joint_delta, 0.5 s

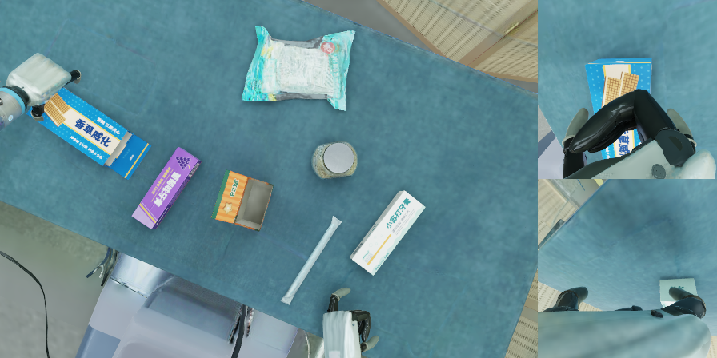R joints 3 -77 0 -94 -100 65 -79, 264 -348 65, 37 -48 -79, 61 77 -18, 98, tips -12 74 131, -25 161 133, -25 77 86, -40 78 73, -56 70 69. L joints -62 -64 27 -72 64 30 -15, 441 423 87, -25 -5 -97, 94 -25 -23, 97, tips 11 68 133, 25 154 140, 32 71 99, 44 75 81, 57 70 67. Camera 407 -81 1086, 5 2 -100, 39 -92 0

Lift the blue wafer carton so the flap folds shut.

R500500500500500500500504t500501500i500499500 L556484493554543529446504t500500500i500500500
